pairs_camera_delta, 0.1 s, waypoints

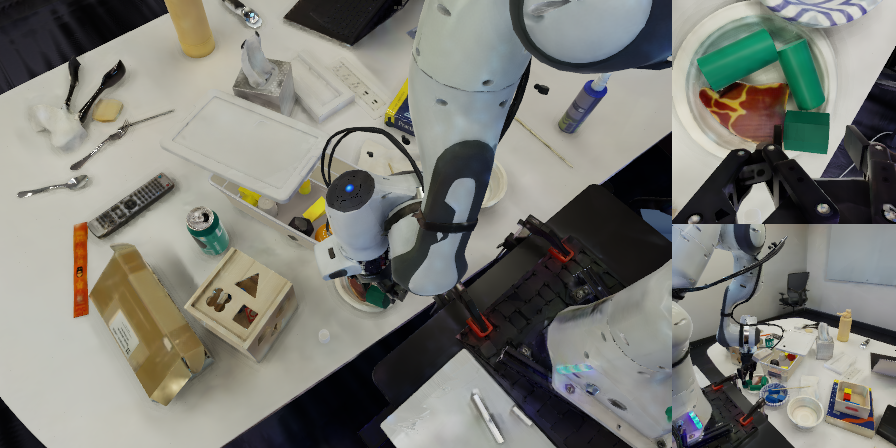R 88 135 879, 20 53 83, 84 34 -42, 58. Camera 896, 0 -45 -89

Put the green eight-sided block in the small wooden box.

position x=-2 y=+4 z=+3 rotation rx=-0.4 ry=-0.8 rz=+0.9 grip=+1
